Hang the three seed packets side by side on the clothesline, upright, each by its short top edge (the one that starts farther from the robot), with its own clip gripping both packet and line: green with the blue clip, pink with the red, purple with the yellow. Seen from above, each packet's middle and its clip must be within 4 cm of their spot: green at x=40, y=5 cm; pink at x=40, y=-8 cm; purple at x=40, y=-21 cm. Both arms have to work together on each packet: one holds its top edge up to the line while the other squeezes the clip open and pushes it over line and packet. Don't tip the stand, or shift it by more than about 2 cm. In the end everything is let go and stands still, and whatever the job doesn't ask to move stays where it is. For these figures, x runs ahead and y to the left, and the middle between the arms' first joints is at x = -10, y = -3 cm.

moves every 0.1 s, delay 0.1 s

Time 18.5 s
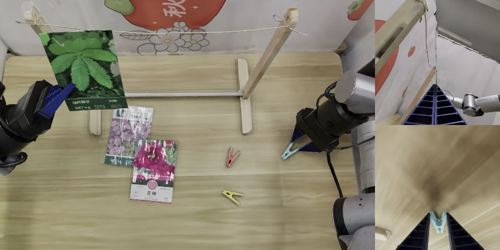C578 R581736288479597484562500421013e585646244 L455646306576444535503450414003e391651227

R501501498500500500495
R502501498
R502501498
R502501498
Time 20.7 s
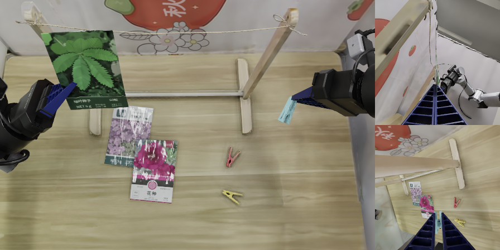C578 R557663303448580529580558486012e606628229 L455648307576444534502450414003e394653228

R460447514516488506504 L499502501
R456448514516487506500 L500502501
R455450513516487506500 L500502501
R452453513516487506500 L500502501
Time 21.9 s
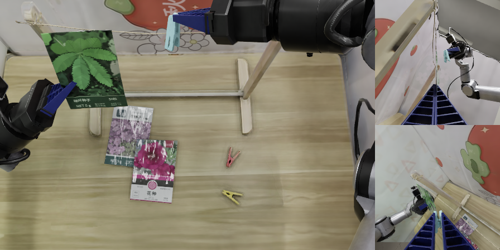C578 R495612320414540531550557565012e580622259 L454650308576444535503450414003e396654229

R439479512514486506500 L500501500e504504499
R439490512515485506500 L500502500e505505499
R440498512516483507490 L497501502
R457511509512486506490
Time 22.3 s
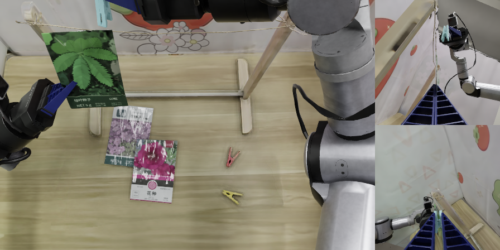C578 R470607325405526518528542586012e563622266 L454651308576444535502450414003e397655229

R473518506509489505504
R488517504506493503500
R495512502502496502500
R499504500
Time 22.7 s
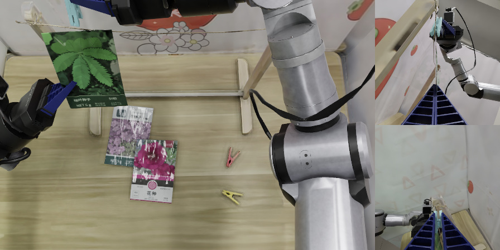C578 R463614327402520509516534593012e554624268 L454651308576444534502450414003e397655229

R500501499500499501490
R500498499
R500499499500499500504
hold
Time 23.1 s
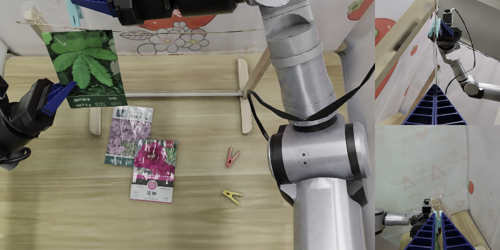C578 R463615328402520508515534593012e553624268 L454651308576444534502450414003e397655229

R499498498
R499498499500500500490
R499499499500500500504
hold
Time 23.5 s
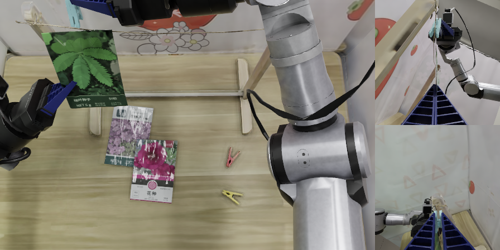C578 R463614327402520508515534593012e553624268 L454651308576444534502450414003e397655229

hold
R500501498500500500490
R500502496
R499507496500500500504
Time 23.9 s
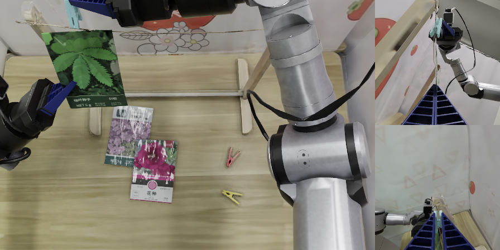C578 R463614326402520508514534593012e554625268 L454651308576444534502450414003e397655229

R499511497
R499513496
R499513495
R499511496
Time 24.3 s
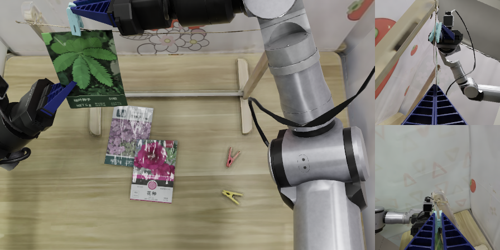C578 R462618325402519508514534593012e555628267 L454651308576444534502450414003e397655229

R499508497
R499505499
R500503500
R500503500
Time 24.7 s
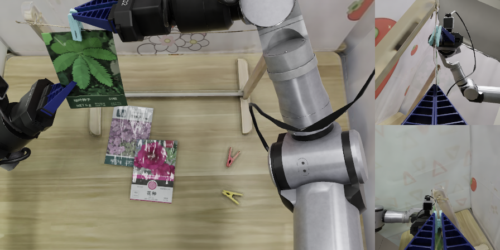C578 R462620324402519508514534593012e555630266 L454651308576445535503450414003e397655229

R500503500
R500503500500500500490
R500502500500500500504
R500502500
hold
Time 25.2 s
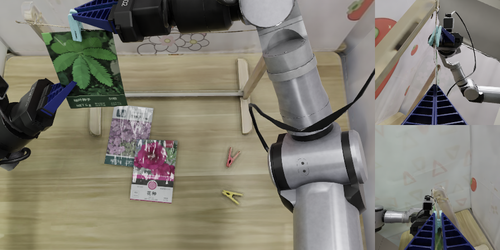C578 R462620324402519508514534593012e555630266 L454651308576445535503450414003e397655229

hold
R500501501499500499514
R500502502499500499514
R500504503500499497518 L500500500501500500514
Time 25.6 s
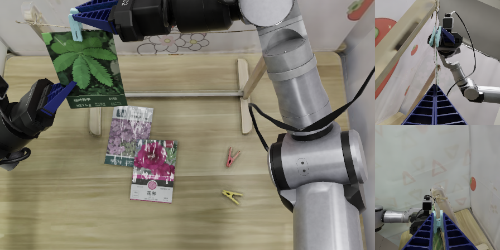C578 R462621325402520508515535593025e555629266 L454651308576445535503450414003e398655229

R500504503500498496510 L500500500501500500512
R499503501499498495505 L497502500500497499530
R498502499499498495500 L494503500500494497523
R498499499500499497500 L484508498499488492518
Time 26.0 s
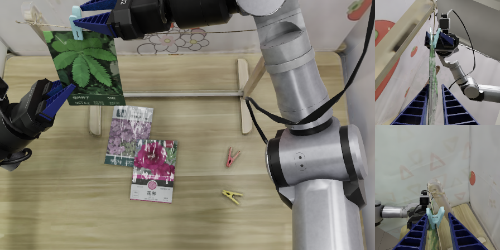C578 R462624325404527505515535593034e553626267 L453651308573442537505451413034e398657226

R499497500 L478511496499483489508
R500496498 L478512494499484490500
R500495497 L480509493500486491500
R500496497 L486505493501489493500e510515479
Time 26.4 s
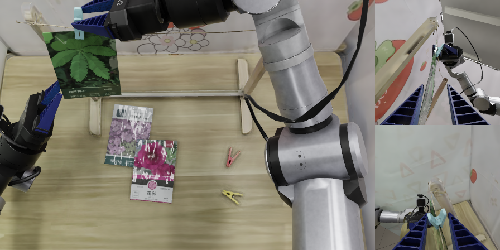C578 R462624324404528505515534593034e553626268 L444654306554433551517450415041e399663217

R500496496 L492504491500492495500
R499496496 L494500491500494497500
R499496496 L497499490500496498500
R500496498 L498499494
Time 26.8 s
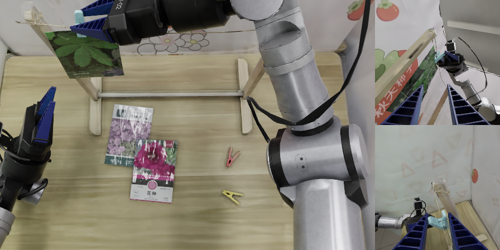C578 R461623322404528505515534593034e554626267 L442654302546430554521450416041e401667210

R501497500 L499501499
R501497501 L499502501
R500497501 L499502501
R500497501 L499502501
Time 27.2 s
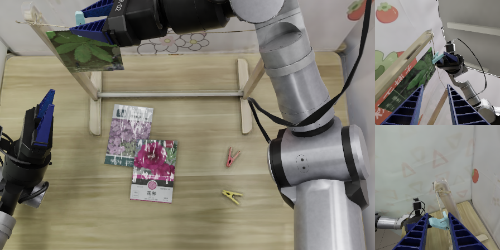C578 R461623322404528505515534593034e554627267 L442653301545429554521450416041e401667209

R500497501 L499502501
R500497501
R500498500
hold
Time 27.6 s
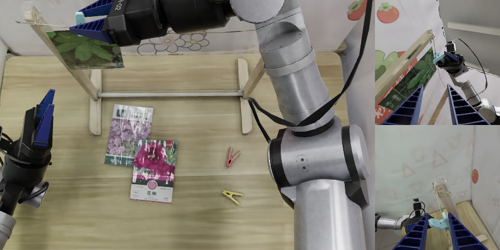C578 R461622322404528505515534593034e554627267 L442654302545430555522449417041e401667209

hold
R504494499500500502512
R508489498500501504512
R515483497501502505511
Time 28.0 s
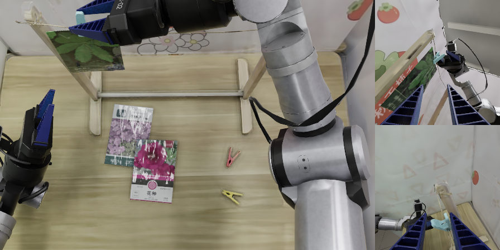C578 R463620322403525506515534593045e556628266 L442654302545430555522449417041e401667208

R518478496502503507505
R518487487502503502500 L506514497494499505500
R517500478502502497500 L512528494489498510500
R519520468503502494500 L517542487485497515500
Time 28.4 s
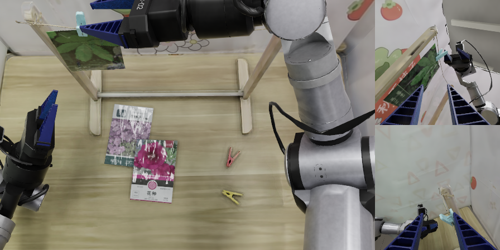C578 R470614317403522510517533593050e565633262 L444660301549438561527444421041e399666204

R522538462503503493500 L521548485482496518500
R520552462503504494492 L520547484482496517500
R518555465503504495492 L518541484484497515500
R516558467502504495488 L517537485485498514500
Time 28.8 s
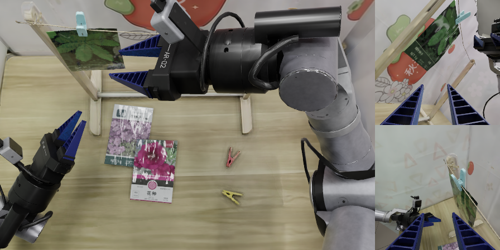C578 R479633303406530517526527593043e577645249 L452679296556469577547436439041e394663190

R515558470502505495492 L516535485485498513500
R513561470502505496489 L515533485486498513500
R512562471502504496492e509531444 L515532485487498513500
R512562472501505496489 L514531485487498513500
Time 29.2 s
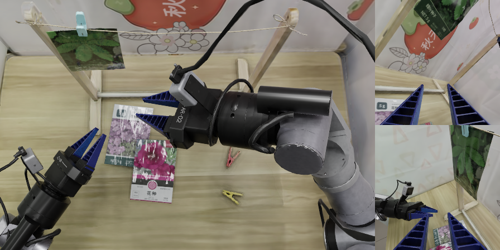C578 R485658292410535526534521592029e584657228 L458694291556497583562436455041e393661181

R511561473501506497492 L514530484486498513500
R510562473501506497489 L514528484487498513500
R510562474500506497492 L514527484487499513500
R509562475500507497491 L514528484487499512500
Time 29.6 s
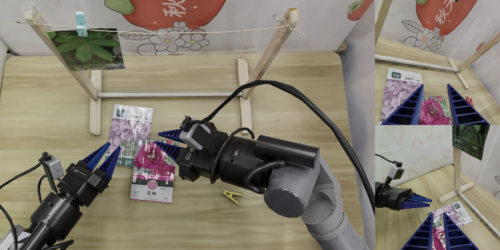C578 R490683282415539535544515589015e584665205 L463707285551525582576443470041e395661176

R510564477501508496494 L514527484487499513500
R509565477500509496488 L513528483487499514500
R509565477500510496492 L513527483487499514500
R509564478501511495500 L512528483486499515500
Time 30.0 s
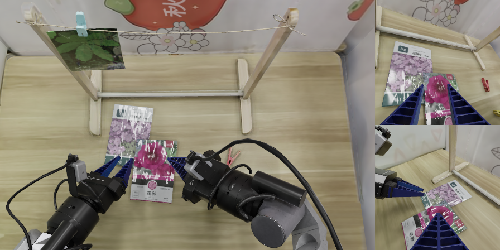C578 R494709275423542548556509583000e578666185 L468720278542551575588455482041e402665175

R509563480501513495500 L512526484486500516500
R506552484501514495500 L510522488489501516500
R504543487500514495500e478501480 L508519491491501515500
R501524493500510497500e486500489 L504512495494501510500
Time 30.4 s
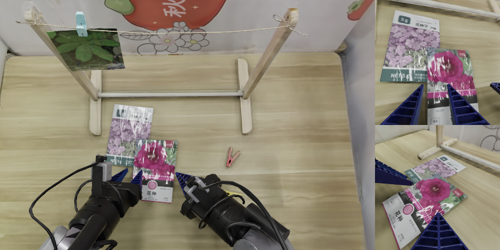C578 R498731270438546563572501569000e570666172 L471731272527572564596475488041e410670177

R499512495500506498500 L502506498497501505500
R499504499501503499500 L499503500499500503500
R500502499
hold
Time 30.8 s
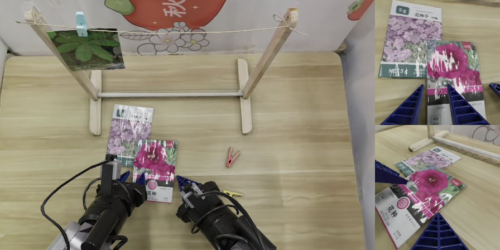C578 R498734268442547567575499566000e566666170 L471732272524575562597479489041e414672180

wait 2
R499504501500499500500 L501504501500499500500
R500508503500498500500 L502509502500498500500
R501509503 L502509501
R500507501e509501510 L501507500
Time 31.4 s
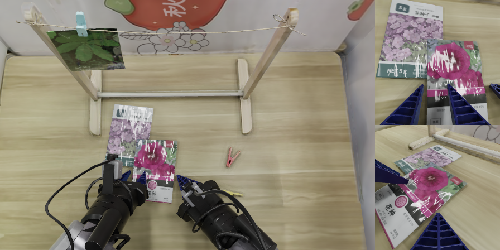C578 R498736269441547566574499567000e568667172 L472735272522575562597479490041e415673180

R499505499e507501507 L500504500
R499503500 L501502500
L500502499
L500502499
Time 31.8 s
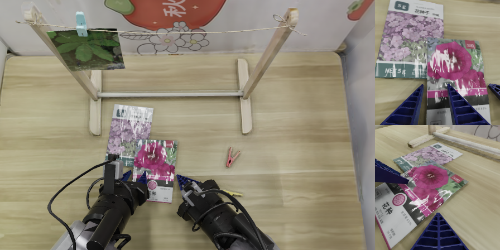C578 R498737270441547566574499567000e570667175 L472736273522575563597479490041e416673180

L500502499
L500502499
L500502499
L500502498
L500502498
L500502498
L501501498
L502501498
R499500499 L505501498
L507501498
R498500500 L507501498
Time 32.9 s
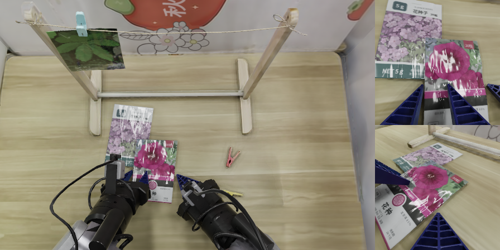C578 R498737270441547566574499567000e570667175 L474736272522574563597479490041e417673180

R498500500 L505501498
L503501498
L503501498
L503501498
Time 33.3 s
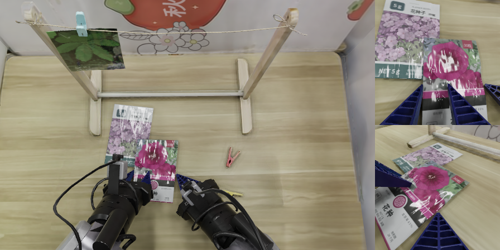C578 R498737270441547566574499567000e569667175 L474736273522574563597480490042e418674180

L503501498
L503501498
L503501498
L503501498
L503501498
L504499499
L506497499
L507495499
L507494499500500497500
L507491500500501491500e485496504
